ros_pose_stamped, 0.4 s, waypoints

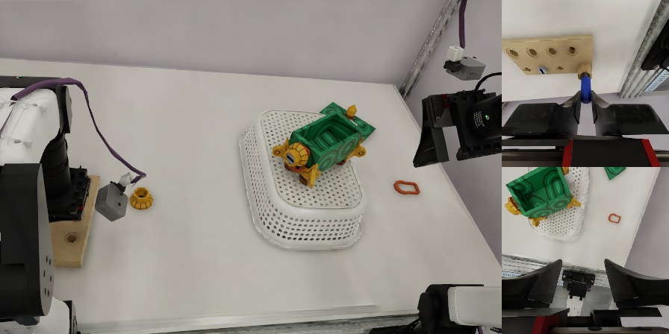R 219 -300 267, 56 10 -82, 18 -98 0, 91. L 206 350 108, -1 1 -100, -99 10 2, 21. Camera -249 190 731, 66 -24 -71, -15 -97 19
right_pose: {position: {x: 0.2187, y: -0.3003, z: 0.2667}, orientation: {x: -0.950, y: -0.087, z: -0.299, w: 0.028}}
right_gripper: {position: 0.0905}
left_pose: {position: {x: 0.2063, y: 0.3504, z: 0.1082}, orientation: {x: 0.671, y: -0.742, z: -0.010, w: 0.001}}
left_gripper: {position: 0.0208}

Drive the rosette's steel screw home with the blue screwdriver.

right_pose: {position: {x: 0.2186, y: -0.3002, z: 0.2665}, orientation: {x: -0.950, y: -0.087, z: -0.299, w: 0.028}}
right_gripper: {position: 0.0906}
left_pose: {position: {x: 0.2070, y: 0.3502, z: 0.1047}, orientation: {x: 0.674, y: -0.739, z: -0.009, w: -0.001}}
left_gripper: {position: 0.0000}
